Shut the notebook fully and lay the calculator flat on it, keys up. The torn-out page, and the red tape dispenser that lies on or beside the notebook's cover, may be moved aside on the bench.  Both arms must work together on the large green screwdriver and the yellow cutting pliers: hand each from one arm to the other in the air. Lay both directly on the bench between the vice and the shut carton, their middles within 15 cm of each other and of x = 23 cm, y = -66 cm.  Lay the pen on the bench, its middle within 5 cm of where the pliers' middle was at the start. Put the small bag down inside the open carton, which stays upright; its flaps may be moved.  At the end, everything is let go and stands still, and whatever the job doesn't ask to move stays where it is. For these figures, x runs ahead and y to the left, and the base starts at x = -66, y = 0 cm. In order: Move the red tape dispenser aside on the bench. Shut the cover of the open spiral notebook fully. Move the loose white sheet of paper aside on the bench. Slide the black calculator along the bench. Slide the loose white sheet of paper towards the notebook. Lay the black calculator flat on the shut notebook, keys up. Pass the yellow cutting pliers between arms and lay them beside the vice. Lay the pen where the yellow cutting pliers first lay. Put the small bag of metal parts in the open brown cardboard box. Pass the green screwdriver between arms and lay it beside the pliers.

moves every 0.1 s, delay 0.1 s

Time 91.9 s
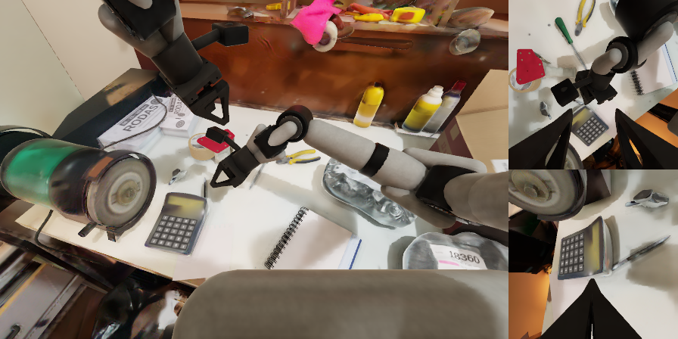C546 R473602336425564486520543588000e579564302 L483551337534591525558500418050e423496257

R499500488515485499500
R500500491516486499500
R502502491515486499500
R501502489515486498500
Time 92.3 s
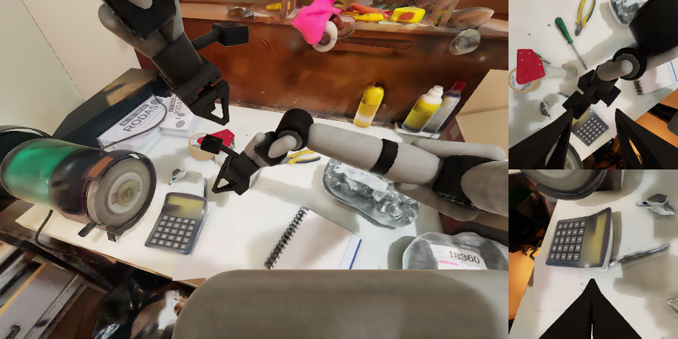C546 R473605333429570487504522597000e582558302 L483551337534591525558500418050e423496257

R501502490515486498500
R501501488514485499500
R502503488513485498500
R503504487513484497500
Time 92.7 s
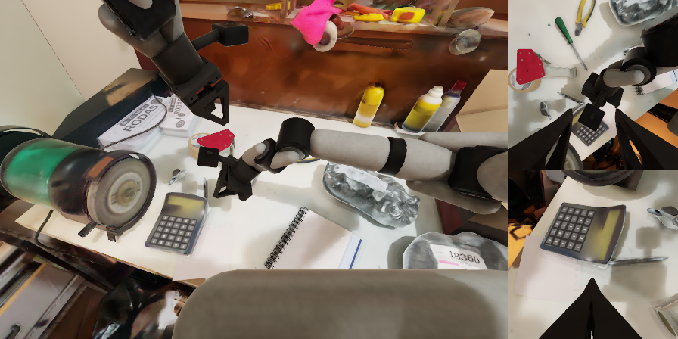C546 R475607331434574490487502599000e584553302 L483551337534591525558500418050e423496257

R502504486513483497500
R502503486513483497500
R502504487512484497500
R502504487512484497500
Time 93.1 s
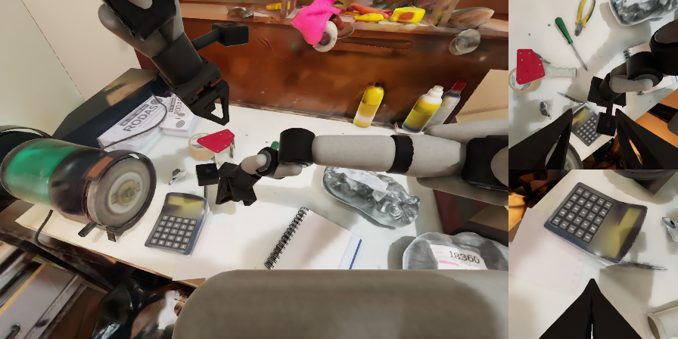C546 R476610328440579491466484593000e585547302 L483551337534591525558500418050e423496257

R502504487512483497500
R502504487512483497500
R502504487512483497500
R503505487511483496500
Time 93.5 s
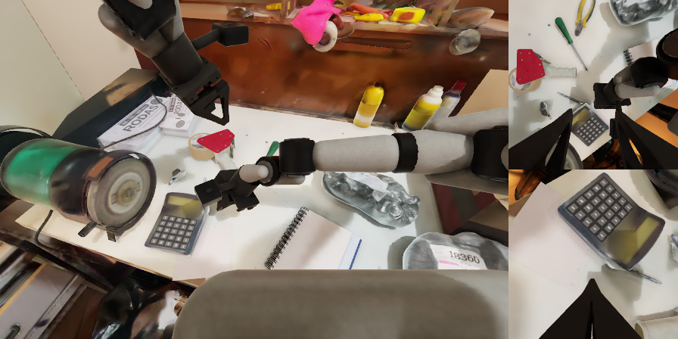C546 R477612324444583494447470579000e585543302 L483551337534591525558500418050e423496257

R503505487510482496500
R503504488510482495500e497492501
R503506488510482495500
R503507487509482495500
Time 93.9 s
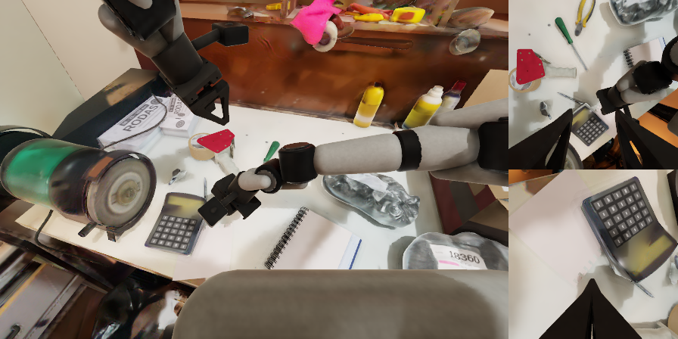C546 R478614321450586495429462560000e584539302 L483551337534591525558500418050e423496257

R503507487509482495500
R503506491510482495500
R503507491510482495500
R504511490508485495500
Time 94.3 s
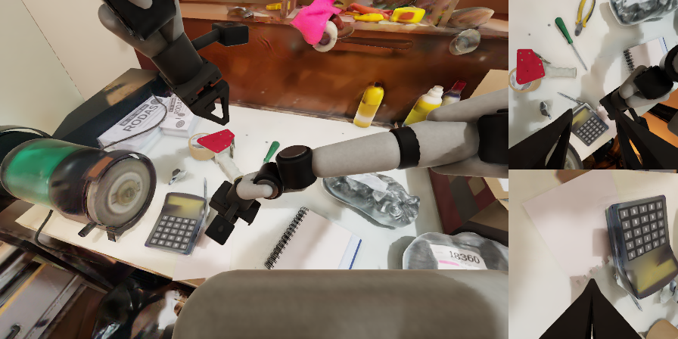C546 R479616318456589497416460536000e582536303 L483551337534591525558500418050e423496257

R504515490507487495500
R503516492503492497500
R501514495501496499500
R500512497
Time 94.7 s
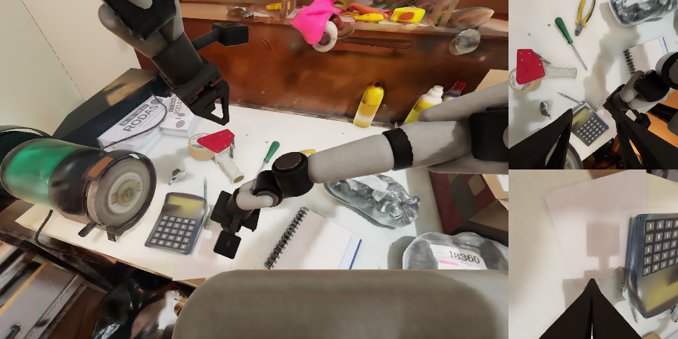C546 R480621316460592499410461521000e579536304 L483551337534591525558500418050e423496257

R500511494
R499509494
R500508495
R501507495
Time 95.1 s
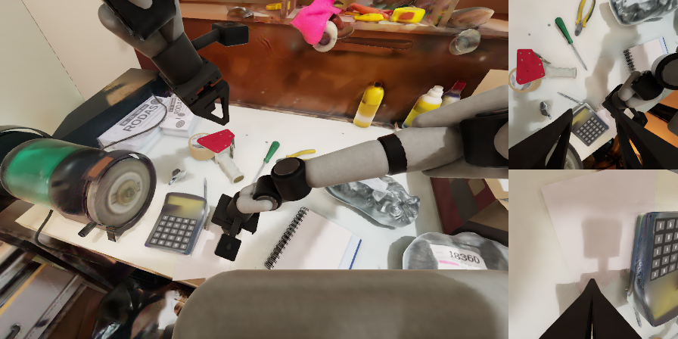C546 R480625316460592499410461521000e579538304 L483551337534591525558500418050e423496257

R500507495
R500508496
R500506495
R501503494
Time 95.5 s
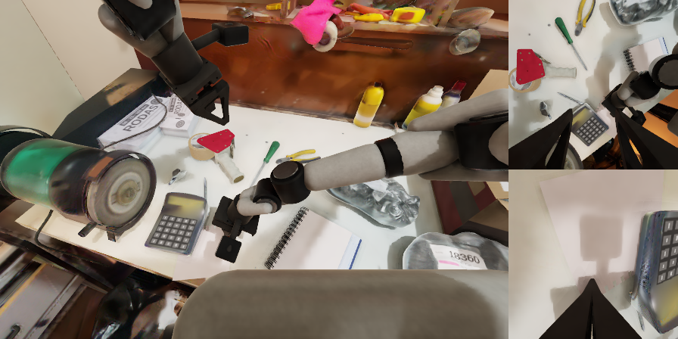C546 R480627316460592499410461521000e578539304 L483551337534591525558500418050e423496257

R500501495
R500501495
R500501495
R500501495
R500500496
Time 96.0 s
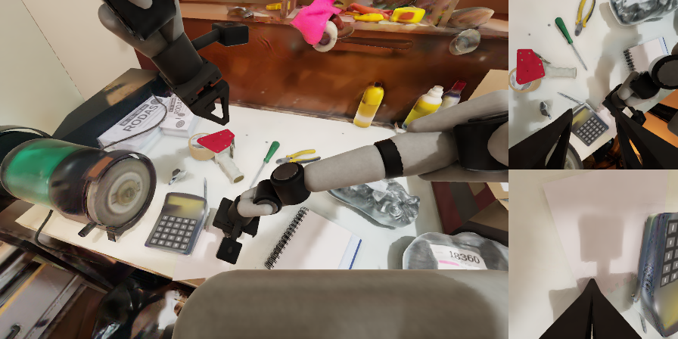C546 R480628316460592498410461520000e578539304 L483551337534591525558500418050e423496257

R500500498
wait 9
R499501500
hold
hold
hold
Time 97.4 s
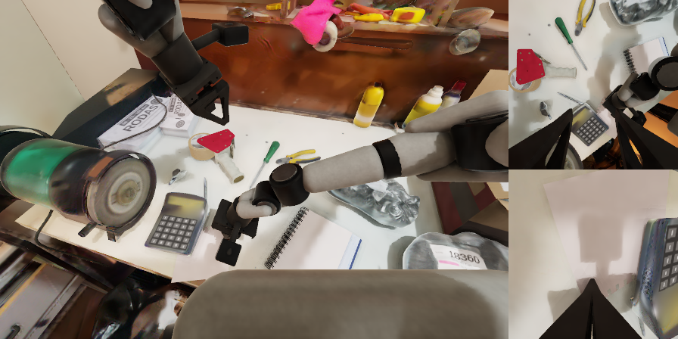C546 R480628315460592498410461519000e578539304 L483551337534591525558500418050e423496257

R503501501
R504500502
R510500505
R516500509
R520500514
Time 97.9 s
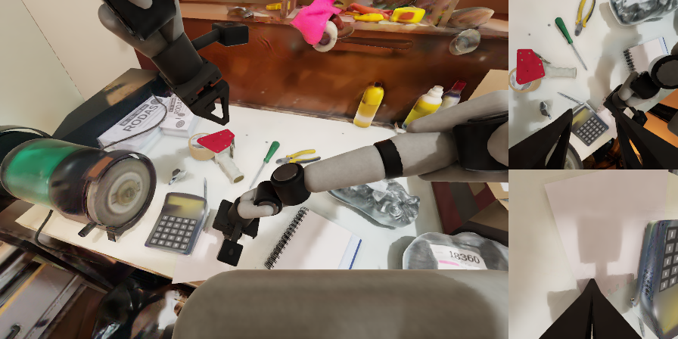C546 R481628315459591497410460518000e579539304 L483551337534591525558500418050e423496257

R522500517
R522499518501503498500
R523499518501502498500
R521499517
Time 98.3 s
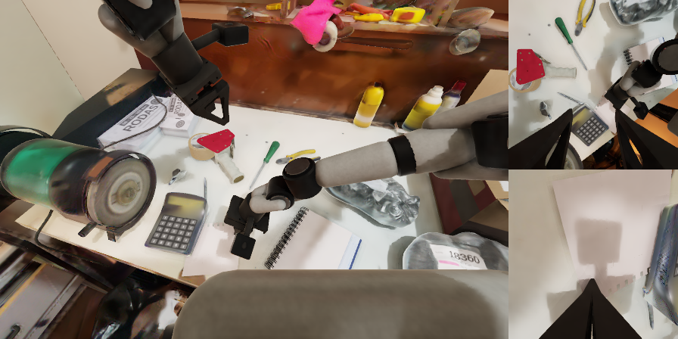C546 R487628318460591496410461518000e582537303 L483551337534591525558500418050e423496257

R518499516
R515499514
R510499510
R509498510
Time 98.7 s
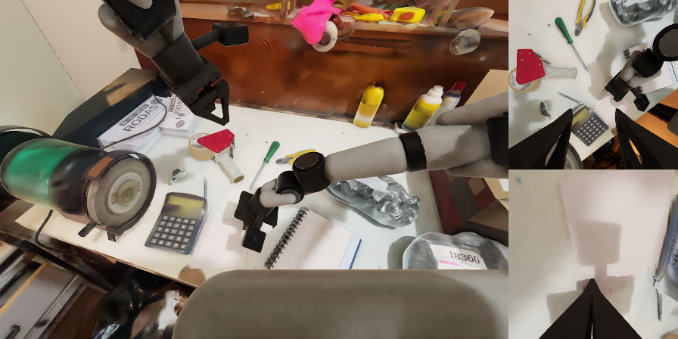C546 R492628321460591496410461518000e585535301 L483551337534591525558500418050e423496257

R510498510
R511499511
R511499511
R511498511
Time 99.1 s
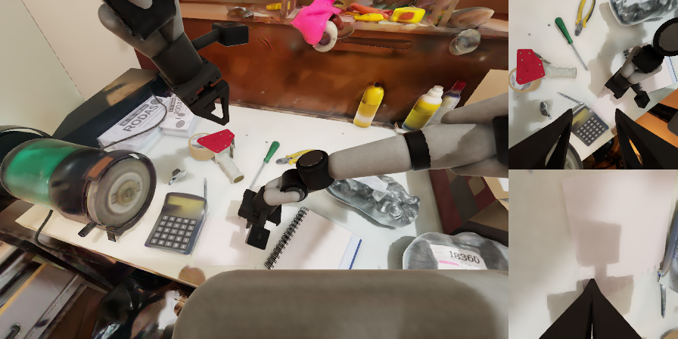C546 R495628323460591496410461518000e585535301 L483551337534591525558500418050e423496257

R509498510
R506498509
R504498507
R504498507
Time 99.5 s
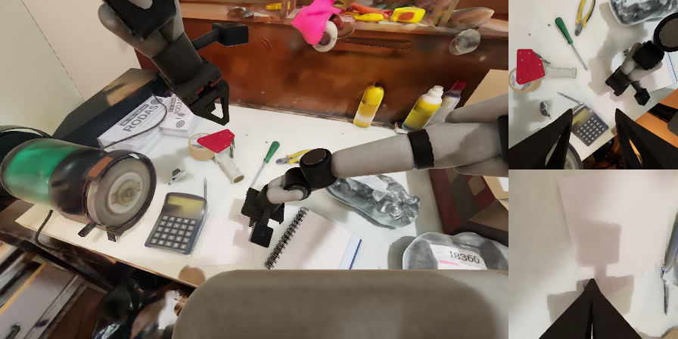C546 R496628324460592496410461519000e586534300 L483551337534591525558500418050e423496257

R504498507
R500500500500500500500
R500500500
hold
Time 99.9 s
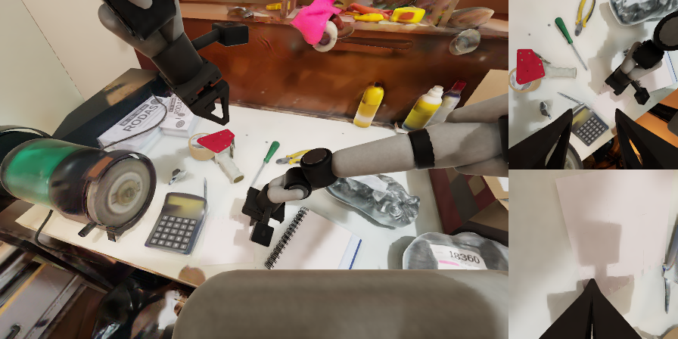C546 R497628324460592497410461519000e586534300 L483551337534591525558500418050e423496257

hold
hold
hold
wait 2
R496482501500500500540
